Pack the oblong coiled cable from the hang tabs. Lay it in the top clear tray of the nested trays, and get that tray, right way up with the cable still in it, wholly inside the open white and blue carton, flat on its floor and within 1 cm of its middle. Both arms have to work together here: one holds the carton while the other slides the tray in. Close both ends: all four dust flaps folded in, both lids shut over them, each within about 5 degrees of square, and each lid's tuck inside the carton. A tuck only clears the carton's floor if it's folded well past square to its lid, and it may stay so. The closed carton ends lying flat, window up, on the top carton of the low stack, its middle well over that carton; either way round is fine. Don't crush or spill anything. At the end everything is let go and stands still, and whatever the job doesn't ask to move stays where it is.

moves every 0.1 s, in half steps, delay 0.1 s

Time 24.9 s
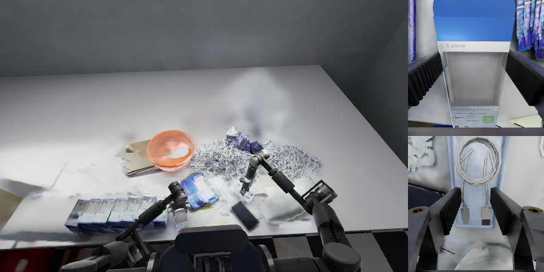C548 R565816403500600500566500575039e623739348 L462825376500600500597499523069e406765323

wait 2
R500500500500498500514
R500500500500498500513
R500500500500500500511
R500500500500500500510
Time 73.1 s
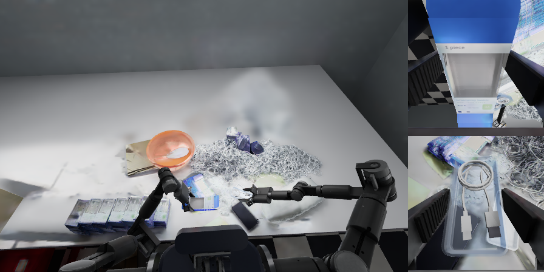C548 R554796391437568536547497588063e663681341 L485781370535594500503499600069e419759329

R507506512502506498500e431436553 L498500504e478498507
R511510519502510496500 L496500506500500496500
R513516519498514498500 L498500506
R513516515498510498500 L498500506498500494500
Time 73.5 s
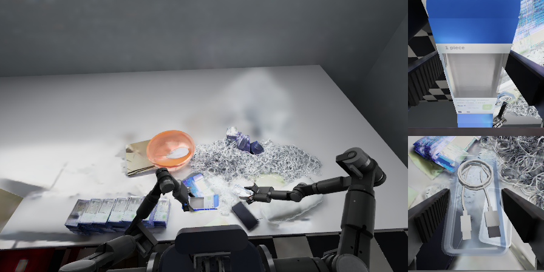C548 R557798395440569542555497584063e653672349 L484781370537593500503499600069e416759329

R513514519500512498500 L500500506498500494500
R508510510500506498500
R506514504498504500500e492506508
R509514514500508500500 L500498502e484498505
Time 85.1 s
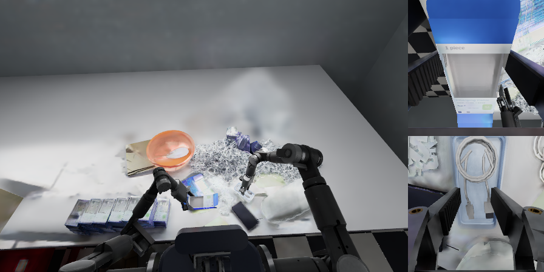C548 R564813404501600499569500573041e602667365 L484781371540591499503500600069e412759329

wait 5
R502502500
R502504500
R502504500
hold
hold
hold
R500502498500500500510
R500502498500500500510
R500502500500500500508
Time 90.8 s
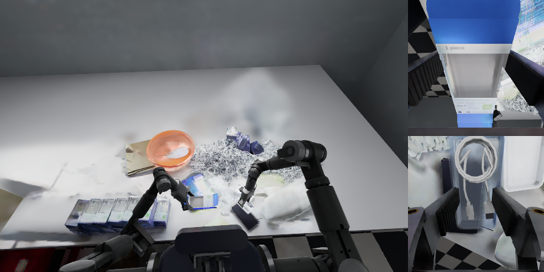C548 R560808381501600500579500562043e598655361 L484781371540591499503500600069e412759329

R499512480500502500508
R501510482498502500508
R499508488500502500508
R500508490500502500508
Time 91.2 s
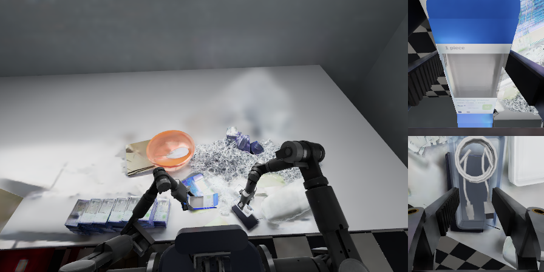C548 R559810378500600500580500560043e596655361 L484781371540591499503500600069e412759329

R501510488500500500508e508510504
R501510488500500500508e510512504
R499508488500502500508
R500508490500502500508
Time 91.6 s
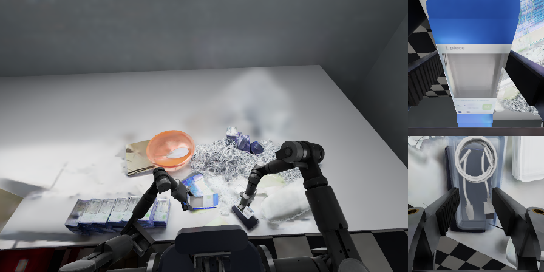C548 R560812376500600500581500559043e596656362 L484781371540591499503500600069e412759329

R498508492500500500508
R500506494500502500508
R500504494498502500508e508508502
R500506494498500500508e510510504
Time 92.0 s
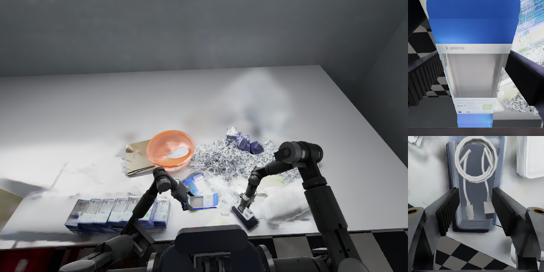C548 R560813374501600499581500559043e596657362 L484781371540591499503500600069e412759329

R498506494500500500508
R500504494500502500508
R500504496500502500508
R500504496500500500508
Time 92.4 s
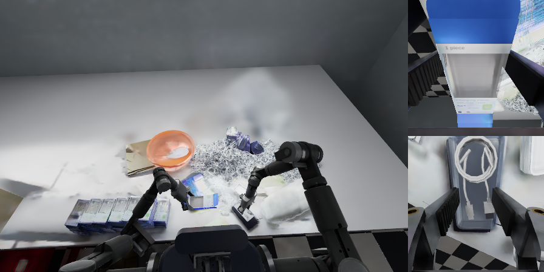C548 R560814373500600499582500558043e597658362 L484781371540591499503500600069e412759329

R500504496500500500508e510508502
R500504496500500500508e512510503
R498504496500500500508
R500502496500502500508
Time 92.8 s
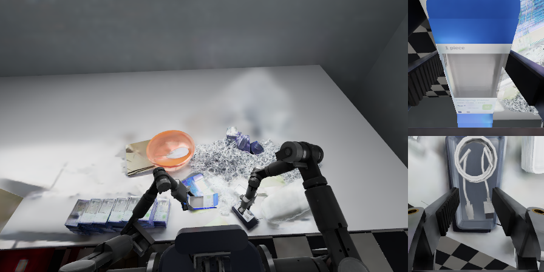C548 R560815373500600500581500558043e597658363 L484781371540591499503500600069e412759329

R500502496500502500508
R500504496500500500508
R500504496500500500508e508508502
R500504496500500500508e510510502
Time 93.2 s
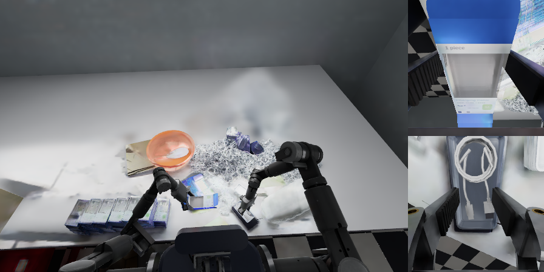C548 R560816372501600500582499558043e597659363 L484781371540591499503500600069e412759329

R498504496500500500508
R500502496500500500508
R500500498500500500508
R500500500500500500508
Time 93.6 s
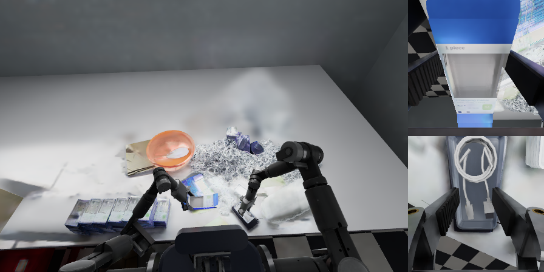C548 R560816371500600500582500558043e598660363 L484781371540591499503500600069e412759329

R500500500500502500508
R500500500500500500507
R500502500498500500508
R500504500496502498508
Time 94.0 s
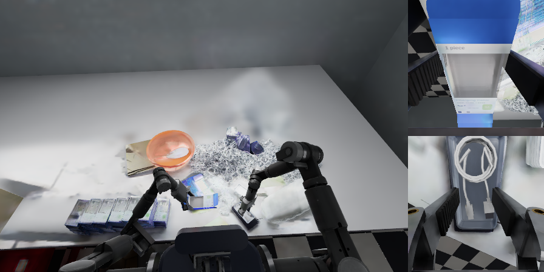C548 R560816371501600499582500558043e598660363 L484781371540591499503500600069e412759329

R500506500498500498507
R498506500498500498508
R500504498496500498508
R500504498496500500508e514516505
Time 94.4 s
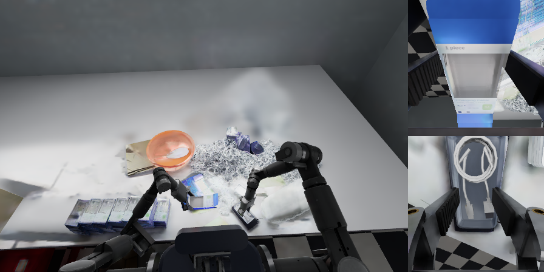C548 R560817371502600497582500557043e598661363 L484781371540591499503500600069e412759329

R500504500498500500507
R498502498500500500507
R500502498500500500507
R500502498498500500507
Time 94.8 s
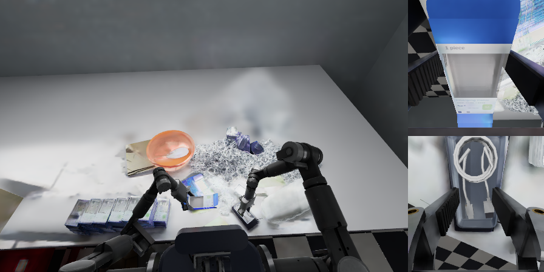C548 R560817371502600497582500557043e599662364 L484781371540591499503500600069e412759329

R500502500498500500507
R500502500500500500507
R500502498500500500507
R500502498500500500507
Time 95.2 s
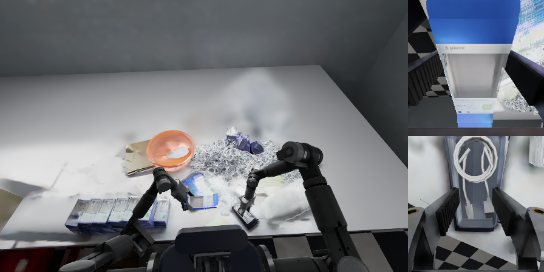C548 R560817371502600497582500557043e599663364 L484781371540591499503500600069e412759329

R500502498500500500507
R500502498500500500507
R500502500498500500507
R500502500498500500507
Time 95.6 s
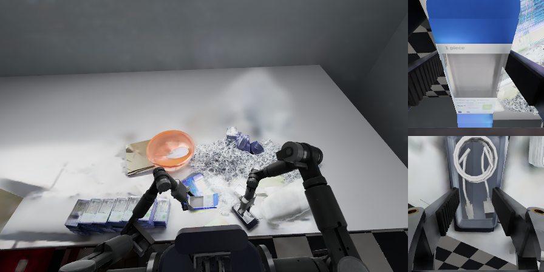C548 R560817371503600497582500557043e599662364 L484781371540591499503500600069e412759329

R500502500500500500507
R500502498500500500507
R500502498500500500507
R500502498500500500507
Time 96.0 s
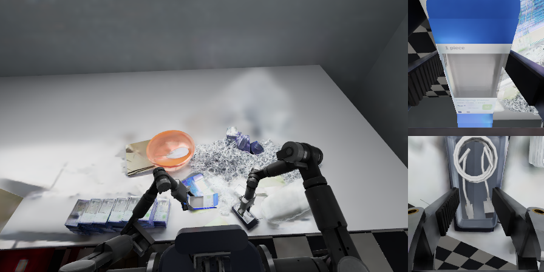C548 R560817371502600497582500558043e599663364 L484781371540591499503500600069e412759329

R500502500500500500507
R500502500498500500507
R500502498498500500507
R500502498500500500507
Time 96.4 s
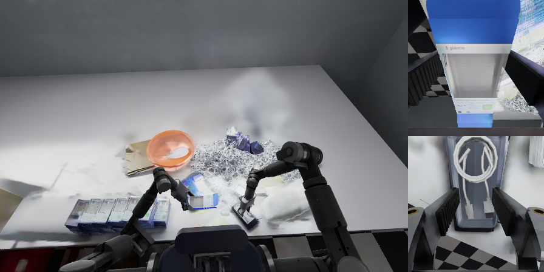C548 R560817371502600496582500558043e599663364 L484781371540591499503500600069e412759329

R500502498500500500507
R500500500500500500507
R500500500500500500507
R500502500500500500507
R500504500500500500507
R500506498500500500507
R500506500498500500507
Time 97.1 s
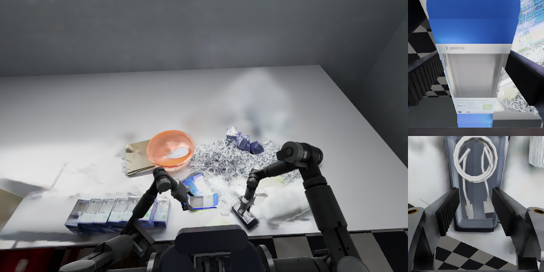C548 R560817371502600497582500558043e599662364 L484781371540591499503500600069e412759329

R500508500498500500507
R500508498500500500507
R500508498500500500507
R500506500500502500507
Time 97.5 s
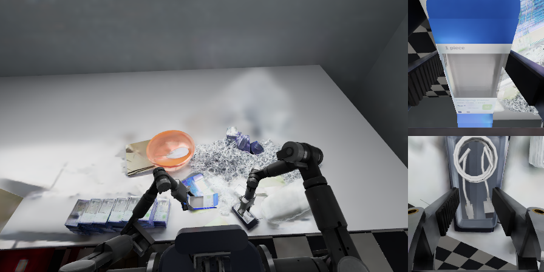C548 R560817371502600497582500558043e599663364 L484781371540591499503500600069e412759329

R500508500500502498507
R500508500500500498507
R498508498498500500507e506512502
R500508498498500500507e508512502
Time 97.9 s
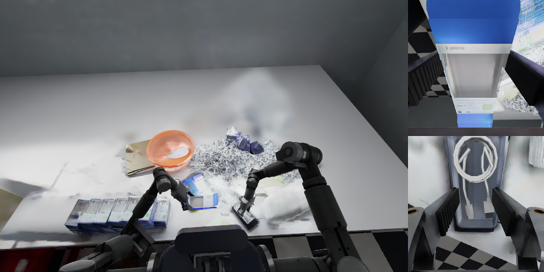C548 R560817371503600497582499558043e599662364 L484781371540591499503500600069e412759329

R500508500500500500507
R500508500500500500507
R500508500500500500507
R500508498500500500507
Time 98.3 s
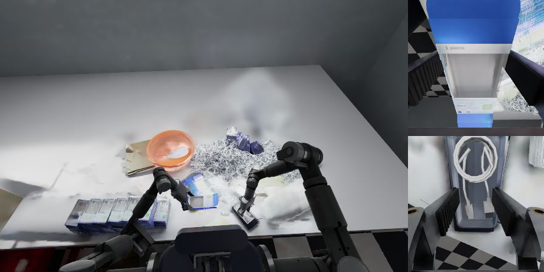C548 R560817371503600497582500558043e599663364 L484781371540591499503500600069e412759329

R500506500500502500507
R500500500500500500507
R500500500500500500507
R497496512502502500507
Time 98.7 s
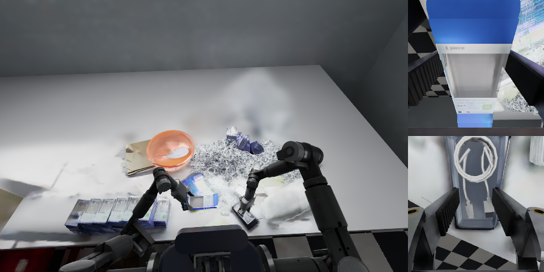C548 R560817370502600497581500558043e599662364 L484781371540591499503500600069e412759329

R500492502500502500507
R500498500500500500507
R502500502500500500507
R500500500500500500507
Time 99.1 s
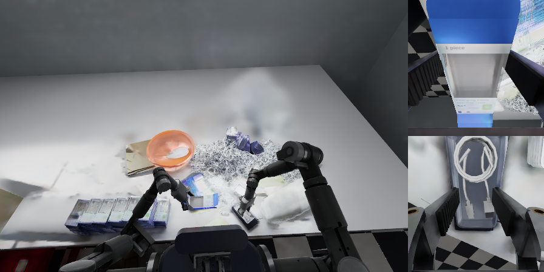C548 R560816371502600498582499558043e599661363 L484781371540591499503500600069e413760328

R500500500500500500507 L496510496
R500500500500502502507 L490520494500498502500
R502500500502502502507 L488524491
R502502500502500502507 L492522490500498502500
R500502500500500500507 L494520490
R500502500500500502507 L497522488500498502500
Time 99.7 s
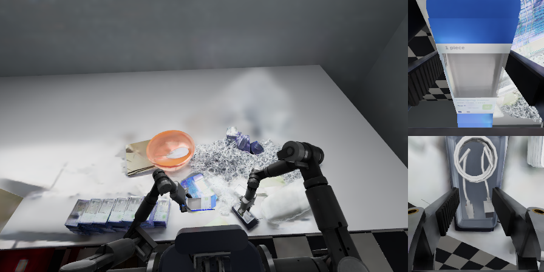C548 R560816371502600498582500557043e599661363 L480787371537593500502500600069e419764322

R500500502502500502507 L499522484
R502500500502500502507 L497524486500498500500e572514449
R500502500502500502507e510504500 L501522484498496500500e534510466
R500502500500502500507 L495524486500496502500
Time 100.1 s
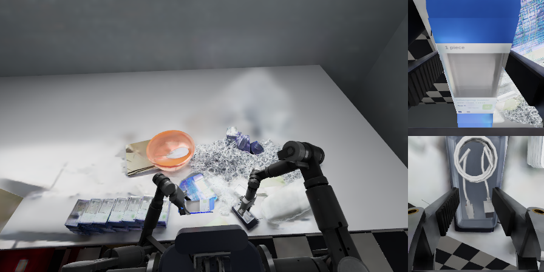C548 R560816372501600500582500557043e600661363 L479792369535594500500500600069e431767313

R498500500500500502507 L494520490
R500500500502500502507 L490520492500498502500
R500500500500500500508 L488522491502496504500
R500502500500500500507 L490524490
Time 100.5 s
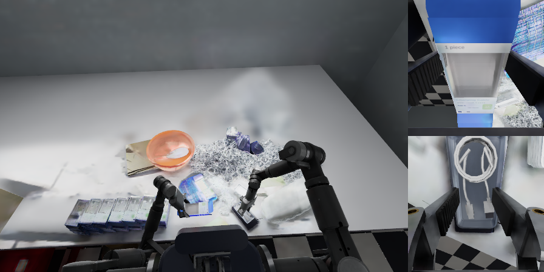C548 R560816371501600499582500558043e601661363 L476796367532595500498501600069e432769310

R500502500502500500507 L491526488502498502500
R502500500500500500508 L489526487
R500498500500500500508e508504500 L489524487502498502500
R498500500500500500507 L488520489
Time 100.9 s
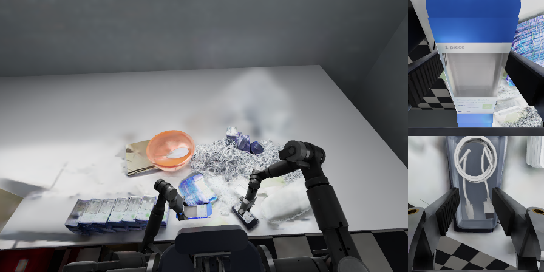C548 R560816372500600500582500557043e601662363 L474802366530596500497501600069e432771305

R498500500500500500507 L490522490502496502500
R500500500500500500508 L490524492
R500500500500500500508 L488526489502498502500
R500500500500500500508 L487526487502498504500
